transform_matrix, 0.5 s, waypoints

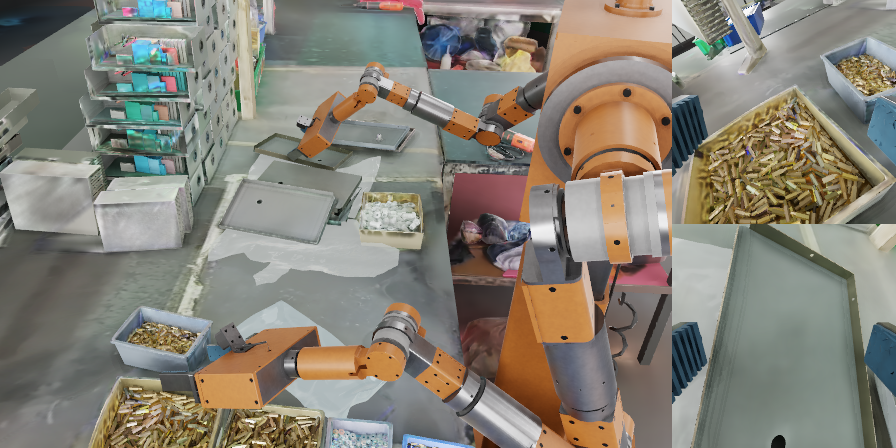R 675 -447 70, 72 -25 -65, 0 -93 36, 87. L 464 394 144, 93 1 -36, -11 -94 -32, 88. Camera 75 867 760, 30 -78 -55, -94 -35 0
right matrix: 0.698 0.002 0.716 0.675 0.257 -0.934 -0.248 -0.447 0.668 0.358 -0.653 0.070; gripper: 0.087
left matrix: 0.342 -0.112 0.933 0.464 -0.342 -0.939 0.012 0.394 0.875 -0.324 -0.359 0.144; gripper: 0.088

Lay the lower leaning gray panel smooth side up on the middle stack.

right matrix: 0.704 -0.006 0.710 0.674 0.214 -0.952 -0.220 -0.439 0.677 0.307 -0.669 0.063; gripper: 0.088
left matrix: 0.342 -0.113 0.933 0.465 -0.342 -0.940 0.012 0.393 0.875 -0.323 -0.359 0.142
